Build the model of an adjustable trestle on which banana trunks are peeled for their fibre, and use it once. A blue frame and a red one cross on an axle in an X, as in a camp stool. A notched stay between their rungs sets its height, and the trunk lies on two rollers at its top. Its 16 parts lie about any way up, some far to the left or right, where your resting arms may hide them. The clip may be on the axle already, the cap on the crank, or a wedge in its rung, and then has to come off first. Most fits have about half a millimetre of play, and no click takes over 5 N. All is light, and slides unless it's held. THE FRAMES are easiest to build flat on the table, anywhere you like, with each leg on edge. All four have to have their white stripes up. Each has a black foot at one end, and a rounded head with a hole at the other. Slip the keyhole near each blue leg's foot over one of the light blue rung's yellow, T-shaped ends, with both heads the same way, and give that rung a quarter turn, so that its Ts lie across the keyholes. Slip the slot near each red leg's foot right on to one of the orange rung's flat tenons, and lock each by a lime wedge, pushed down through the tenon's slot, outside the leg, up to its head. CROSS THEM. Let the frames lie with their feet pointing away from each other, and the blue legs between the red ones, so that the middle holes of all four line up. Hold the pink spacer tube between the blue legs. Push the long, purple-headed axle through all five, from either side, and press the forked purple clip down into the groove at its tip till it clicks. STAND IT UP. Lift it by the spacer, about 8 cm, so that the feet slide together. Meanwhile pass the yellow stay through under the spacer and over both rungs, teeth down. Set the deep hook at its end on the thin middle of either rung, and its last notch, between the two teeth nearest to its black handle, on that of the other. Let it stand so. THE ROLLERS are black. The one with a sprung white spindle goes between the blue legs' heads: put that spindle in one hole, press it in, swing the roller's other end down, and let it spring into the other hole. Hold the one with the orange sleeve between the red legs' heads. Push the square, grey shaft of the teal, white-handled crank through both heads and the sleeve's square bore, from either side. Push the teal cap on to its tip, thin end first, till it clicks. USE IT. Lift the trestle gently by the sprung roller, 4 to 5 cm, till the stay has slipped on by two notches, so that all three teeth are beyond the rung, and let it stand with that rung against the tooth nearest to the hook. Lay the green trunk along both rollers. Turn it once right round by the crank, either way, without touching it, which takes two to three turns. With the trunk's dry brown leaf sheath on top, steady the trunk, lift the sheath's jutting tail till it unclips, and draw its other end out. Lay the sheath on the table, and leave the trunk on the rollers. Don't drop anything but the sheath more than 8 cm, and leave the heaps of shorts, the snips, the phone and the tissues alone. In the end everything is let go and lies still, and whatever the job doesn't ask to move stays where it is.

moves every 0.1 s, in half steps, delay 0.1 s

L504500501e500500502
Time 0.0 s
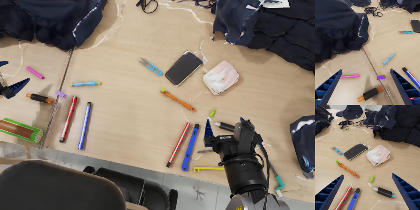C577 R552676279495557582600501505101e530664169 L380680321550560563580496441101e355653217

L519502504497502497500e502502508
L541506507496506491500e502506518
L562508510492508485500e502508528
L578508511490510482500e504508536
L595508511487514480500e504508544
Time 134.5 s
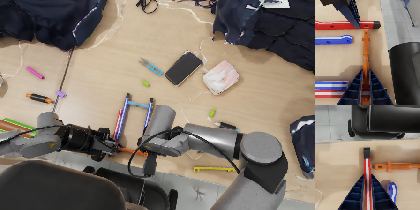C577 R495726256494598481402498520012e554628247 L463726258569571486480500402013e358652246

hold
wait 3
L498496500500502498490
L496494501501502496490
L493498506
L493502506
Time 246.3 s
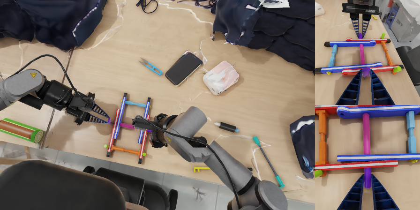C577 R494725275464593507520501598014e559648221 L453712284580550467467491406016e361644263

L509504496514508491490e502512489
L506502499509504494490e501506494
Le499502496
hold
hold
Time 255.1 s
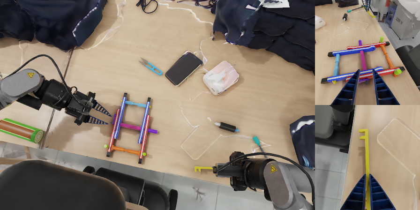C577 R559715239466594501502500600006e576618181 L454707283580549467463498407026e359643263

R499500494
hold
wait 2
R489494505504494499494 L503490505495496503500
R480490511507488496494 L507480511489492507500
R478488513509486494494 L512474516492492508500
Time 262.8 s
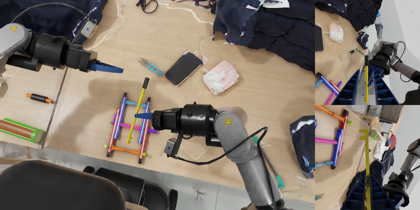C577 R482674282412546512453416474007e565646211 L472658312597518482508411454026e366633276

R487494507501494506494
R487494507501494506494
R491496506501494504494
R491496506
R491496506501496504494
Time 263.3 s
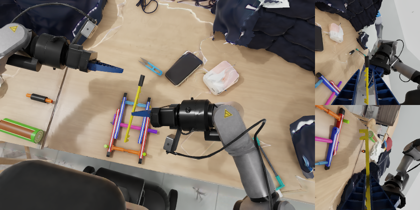C577 R479672283410542508457414471007e563647215 L472658312597518482508411454026e366633276

R491496504501494504494
R489496507e500492516
R489496507501496504494e502490516
R493498506501496504494
R493498506500496502494
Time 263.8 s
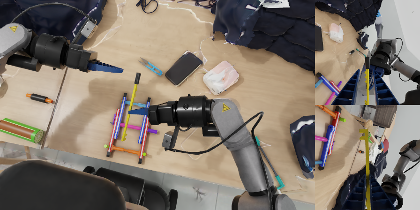C577 R477671284408540505461413469007e562646218 L472658312597518482508411454026e366633276

R491496504501494504494
R491496504501496504494
R493498504500498502494
R495498503e504490509
R496498501e504490507
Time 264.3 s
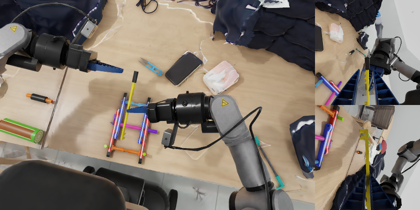C577 R476671285407537503464413467007e561647220 L472658312597518482508411454026e366633276

hold
hold
hold
L508500498
L516502496
L517502494
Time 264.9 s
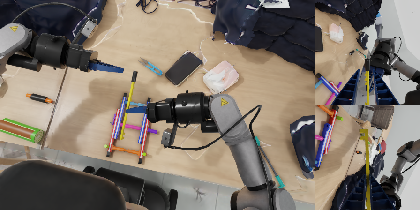C577 R476671285407537503464413467007e562646221 L474657312597518482508412454026e366633277

L515502492500500502500
L515502492
L513504493
L511504495
L511502495
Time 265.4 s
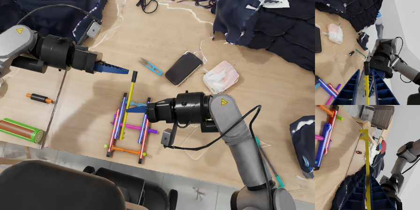C577 R476671285407537503464413467007e562646221 L477658311597519482509412454026e367633277

L509502496500500502500
L509504494
L509504496
L509504496
L509502496
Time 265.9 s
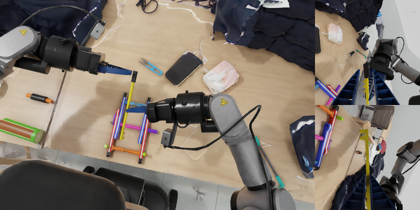C577 R476671285407537503464413467007e562646221 L479658310597519483509412453026e368634278

L509504496
L511504495
L511504495
L509504496
L507502496
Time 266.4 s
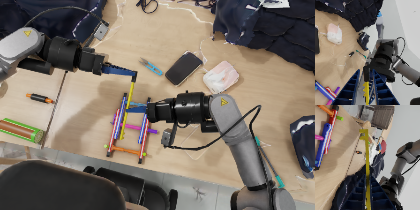C577 R476671285407537503464413467007e562646221 L482659310597520483509412453026e369634278

L505502497498500500473
L503502497500500500473
L501502496500502502487
L501502496500502502487
L500502498500500500487
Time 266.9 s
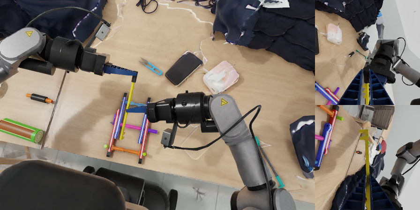C577 R476671285407538503464413467006e562646221 L483659310596520482510412453013e370634279

hold
hold
hold
hold
R500500502500500500516
R500500502500500500516
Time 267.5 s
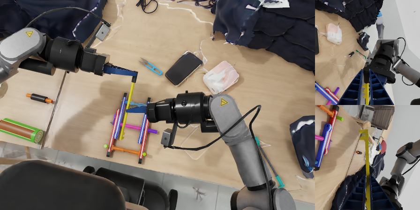C577 R476671285407538502464413467009e562646221 L482659310596520483510412454013e370634279

R500500502500500500512
hold
hold
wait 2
R506498499
R512496499
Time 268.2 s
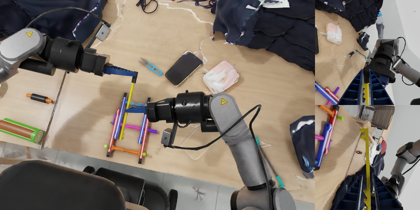C577 R476670285407537502464413467021e562645221 L482659310596520482510412454013e370634279

R516496500
R516496500
R515496501
R514498499e513482501
R512498499e515480501
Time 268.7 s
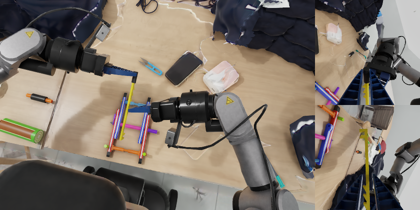C577 R479669285407537502465413467021e563644221 L482659310596520482510412454013e370634279

R512502499
R510500500
R510500500
R513498501
R513496501
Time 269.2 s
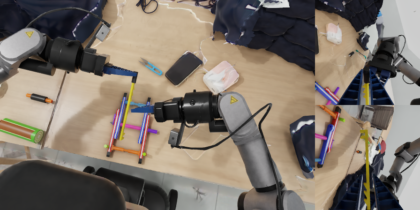C577 R481668285407537502464413467021e565641220 L482659310596520482510412454013e370634279

R513496501
R510498500e511482502
R510498500e513480501
R512502499
R508500500
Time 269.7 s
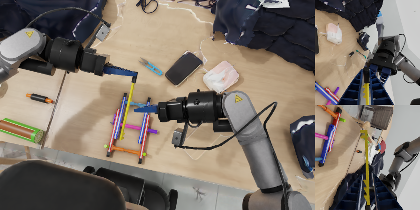C577 R484667285407537502464413467021e567639220 L482659310596520483510412454013e370634279

hold
hold
hold
L498504500e500502498
L492512502497494503490e493512489
L485526506493488504490e486524475
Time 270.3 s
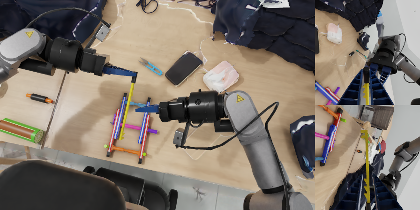C577 R484667285407538503464413467021e567639220 L482660310596520483511412454013e369635277

L477534507490482502490e479536462
L468542514489476505490e473544447
L454548521489470507490e470546433
L437550529491462506490e465544422
L422552535491456506490e463540410
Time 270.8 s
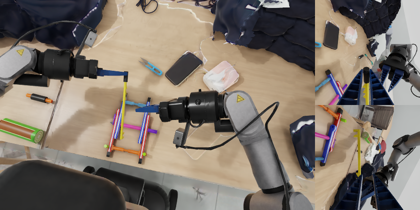C577 R484667285407538503464413467021e567638220 L470672316596527507527410467013e362644263

L404552539492454508490e466534405
L390548540494452510490e469524402
L379542536496452511490e471514402
L377534528496454511490e474506407
L382526521498458511490e481500416
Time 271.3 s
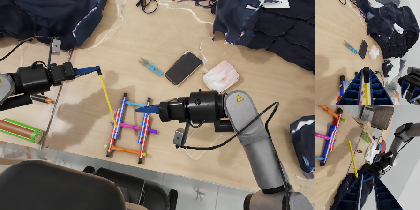C577 R484667285407538503464413467021e567638220 L441685326582538544547413487013e354650241

L396518514500466510490e486496429
L420512508500476508490e490494449
L452504505501486504490e495496468
L484498502502494500490e499500486
hold
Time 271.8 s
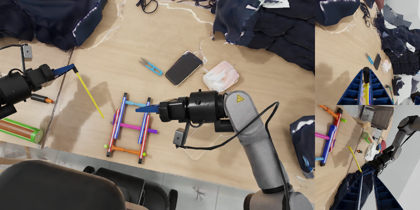C577 R484667285407538503464413467021e567638220 L423688328569542559554416497013e351649228

L504496499
L504496499
L504496499
hold
hold
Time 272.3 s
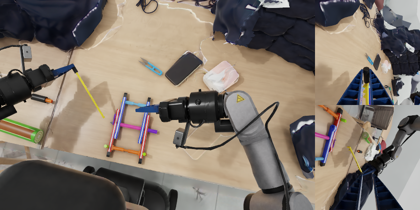C577 R484667285407538503464413467021e567639220 L424688328569542559554416496013e351649228

hold
R498502500e499502502
R498504500496500499500e497502503
R498510499491502498500e497502503
R496514499491502496500e497502503
R493518497488504494500e497504503
R491520496485504495500e497504505
R490524494482504494500e495504505
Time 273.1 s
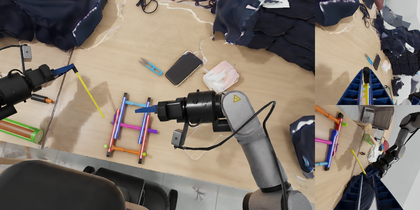C577 R483671284409541501460411478021e566639221 L424688328569542559554416496013e351649228

R490528494479506490500e495504505
R490530492477508491500e495504505
R488532493475508489500e493506506
R490534492474508487500e494506508
R488534491474510487500e494504508
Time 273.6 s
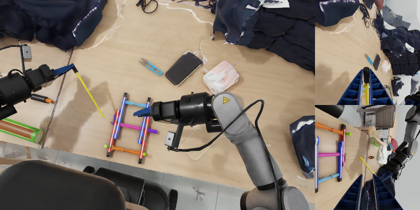C577 R482678283413549498451413499021e565640222 L424688328569542559554416496013e351649228

R489538488472512486500e493506506
R489538488472514486500e494506508
R489536490472514486500e492506508
R489538490472516484500e492506510
R489538490472518484500e492506510
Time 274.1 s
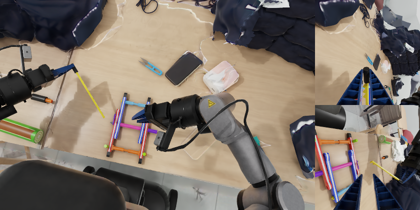C577 R480689280421561494441426533021e563641224 L424688328569542559554416496013e351649228

R489538490474518484500e492506510
R490538492474520484500e490506511
R490536492474522484500e490506511
R492536494476522483500e490506511
R492534494477522483500e490506511
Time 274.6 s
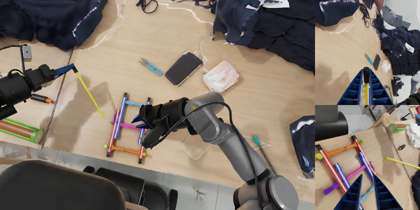C577 R478699278430571492441448562021e561642227 L424688328569542559554416496013e351649228

R492532494477524483500e490506511
R491530496478526485500e490506511
R491530498480526484500e490506511
R493528497482526486500e490506509
R491524498485526487500e492504508
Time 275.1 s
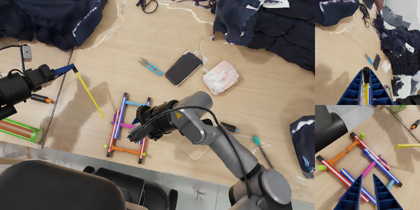C577 R478707277440580493454472584021e559643229 L424688328569542559554416496013e351649228

R491524498485528487500e492504508
R491522498487528487500e490504509
R492520500489526488500e490504509
R490516500489526490500e490504509
R490516502490526492500e490504509
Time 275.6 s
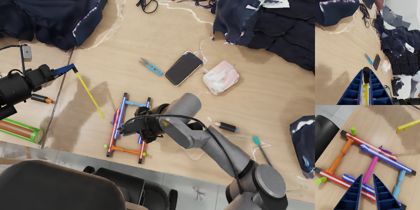C577 R477713277449586498477489597021e557644231 L424688328569542559554416496013e351649228

R490514502492524492500e490504509
R490512502492524494500e492504508
R488510503495522495500e492502508
R491510504495522495500e492502508
R490508502495520495500e492504508
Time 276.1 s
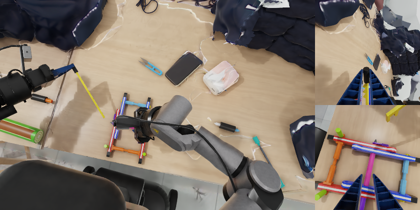C577 R475717278455589503500497600021e555645233 L424688328569542559554416496013e351649228

R490506502497518497500e493504506
R490506500498516499500e493502506
R490504502498514499500e493502506
R490502502498512499500e493502506
R492502502498510499500e495502503
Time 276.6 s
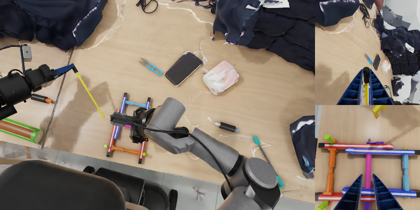C577 R474718279458590507516500599021e554645234 L424688328569542559554416496013e351649228

R494502501500508500500e497502503
R494502501e497502503
R496502499500502500500e499502502
Re499500502
hold
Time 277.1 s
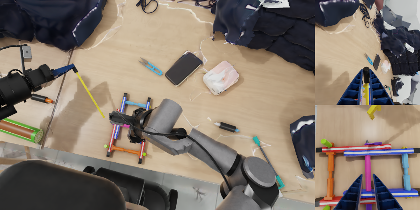C577 R473718279459591508520500598021e553646234 L424688328569542559554416496013e351649228

hold
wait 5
R500506502500500500510
R500510502500500500510
R502514500500500500506
R501514498
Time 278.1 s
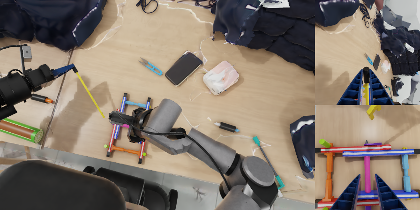C577 R473720279458590509520500598031e553646234 L424688328569542559554416496013e351649228

R501514498
R502512500
R501512498
R501510498
R501510498
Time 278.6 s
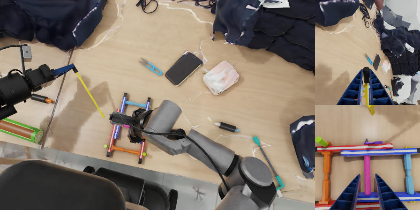C577 R473722279458590508520500598031e552647234 L424688328569542559554416496013e351649228

R502512500
R502512500
R501512498
R501512498
R501512498
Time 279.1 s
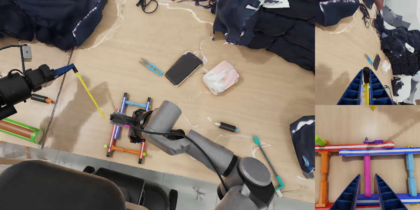C577 R473724279458590508520500598031e552648234 L424688328569542559554416496013e351649228

R501512498
R501508498498502499468
R501504498498502499468
R502502500500500500482
R502502500500500500487
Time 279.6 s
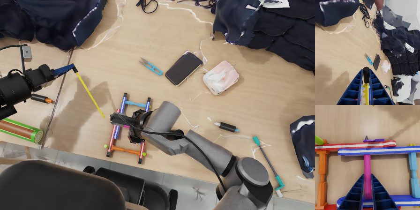C577 R472726279458591508520500598013e551648234 L424688328569542559554416496013e351649228

R502502500500500500487
R504502499500500500487
hold
hold
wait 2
R501490496
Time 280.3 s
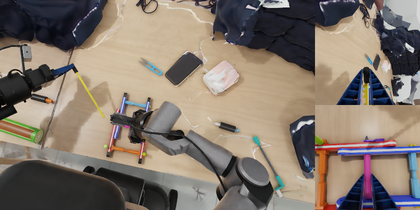C577 R472726279458590508520500598013e552648233 L424688328569542559554416496013e351649228

R500478492
R494470491
R491466496
R493466496
R493466496
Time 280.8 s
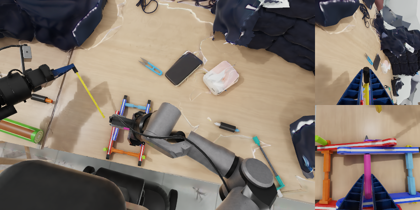C577 R473720276459591508520501598013e553646233 L424688328569542559554416496013e351649228

R493466496
R491464496
R492464494
R492464494
R493466496
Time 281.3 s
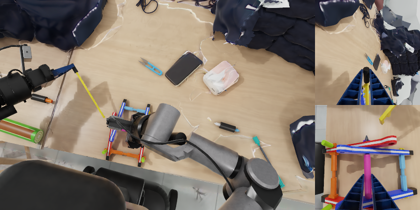C577 R472713274459591508520501598013e555644234 L424688328569542559554416496013e351649228

R491466496
R491466496
R493464496
R494476499
R495488505e502488510
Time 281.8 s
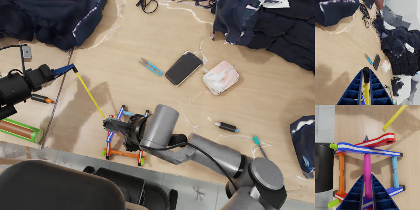C577 R471707271459591508520501598013e556642234 L424688328569542559554416496013e351649228

R497494505e502490510
R497494503
R497494503
R495494503
R497496503
R496496501
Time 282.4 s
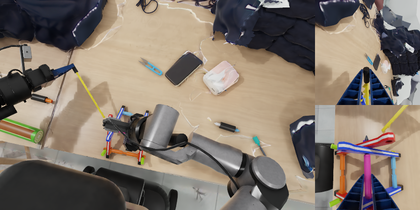C577 R471706272459591508520500598013e557641235 L424688328569542559554416496013e351649228

R496498501
hold
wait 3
L500466500
L500430500
L497448503
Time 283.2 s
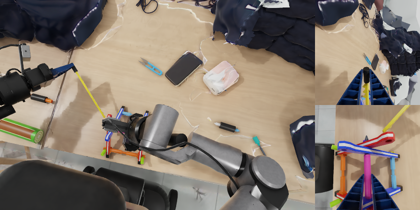C577 R471706272458591508520500598013e557641235 L424681328570541559552415498013e350647228

L498486500
L498504499
hold
hold
L502496510e497496515
L512478536499502502490e504500544
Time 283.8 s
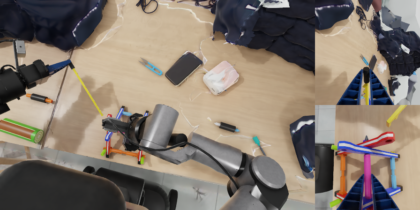C577 R471706272458591508520500598013e557641235 L424679329569542559553415497013e348644232

L522454567499504502490e512504579
L527430588e521498600
L526418593503502503490e524490601
L522420579501500504490e523484589
L514442552e517486558
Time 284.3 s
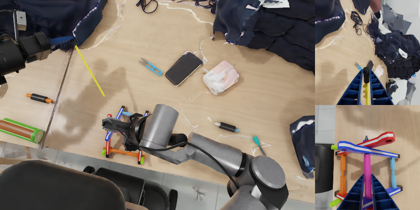C577 R471706272458591508520500598013e557641235 L430664348569544557555416498013e352644248

L505474523e507494523
L499494506
hold
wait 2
L503514495e501506494
L513550476499498504490e507524478
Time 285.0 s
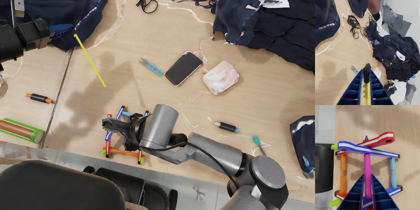C577 R471706272458591508520500598013e557641235 L430661350569544557556417497013e354645251

L531594446497500505490e514548454
L549614419e521562433
L556612405e528564418
L561590400497498497490e533558412
L557560409499496494490e533546414
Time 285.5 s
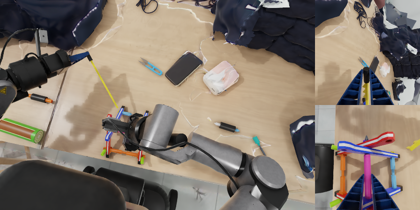C577 R471706272458591508520500598013e557641235 L439684334567547558558419498013e358654240

L547532428503498493490e529534430
L531516456e520520454
L514504482e510508481
L505498495
L503498497
